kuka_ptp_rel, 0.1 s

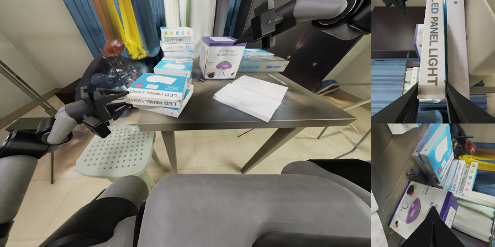R joints 31 114 91 -119 46 -11 -51, 493 -105 175, 57 65 -50, 34 37 86, 0. L joints 52 61 84 -132 26 -55 -35, 346 245 54, 60 -80 -1, 0 0 -100, 33. Torso joints 201. Base. Camera 63 61 233, 70 0 -72, 1 -100 0

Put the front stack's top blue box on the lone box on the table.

L: PTP_REL {A1 0.01, A2 0.07, A3 0.15, A4 0.10, A5 0.00, A6 -0.04, A7 0.09}
L: GRIP(62.9)
